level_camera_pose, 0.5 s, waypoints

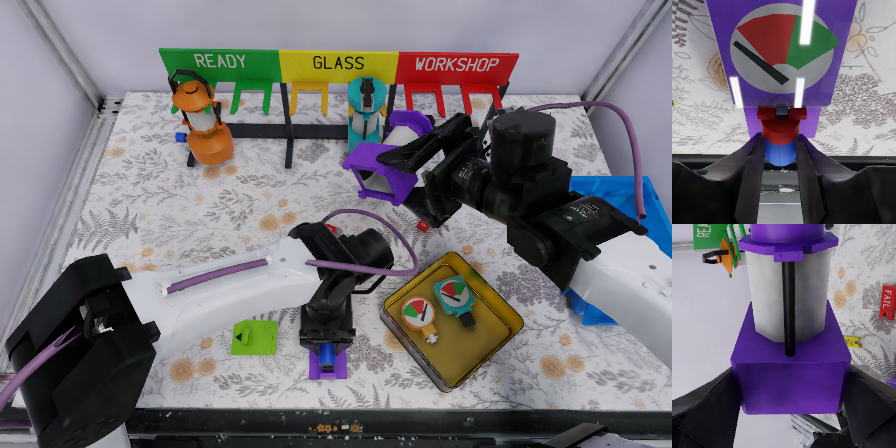R 88 463 348, -52 46 72, 43 87 -25, 68. L -11 666 161, 0 100 0, 100 0 1, 25. Camera 708, 0 87 50, 100 -1 0
R522616337448546572543587475068 L497667290500600500600500501025

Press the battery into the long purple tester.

R522616337448546572543587475028 L498669290500600500600500501037
